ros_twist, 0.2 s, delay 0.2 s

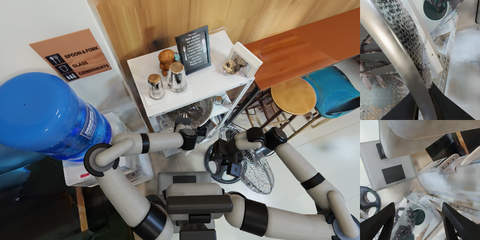R 145 -103 -62, -33 45 -83, 29 89 36, 55. L 322 41 -162, 36 11 -93, -93 17 -34, 11. Camera 36 56 680, 36 -2 -93, -3 -100 1

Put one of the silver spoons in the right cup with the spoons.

right_twist: {linear: {x: 0.000, y: 0.000, z: 0.000}, angular: {x: 0.00, y: 0.00, z: 0.00}}
right_gripper: {position: 0.057}
left_twist: {linear: {x: 0.000, y: -0.003, z: -0.001}, angular: {x: -0.02, y: 0.02, z: 0.02}}
left_gripper: {position: 0.000}
